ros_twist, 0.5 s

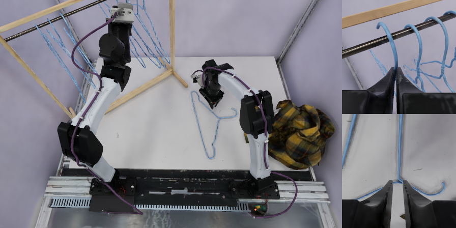R 397 -149 65, 9 9 -99, 66 -75 -1, 17. L 503 237 514, 90 11 42, 23 -94 -26, 4. Camera -160 16 962, 49 4 -87, 3 -100 -3

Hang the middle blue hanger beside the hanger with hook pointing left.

right_twist: {linear: {x: -0.002, y: -0.002, z: -0.044}, angular: {x: 0.01, y: -0.03, z: 0.02}}
right_gripper: {position: 0.017}
left_twist: {linear: {x: -0.004, y: -0.001, z: 0.002}, angular: {x: -0.12, y: 0.17, z: 0.00}}
left_gripper: {position: 0.000}
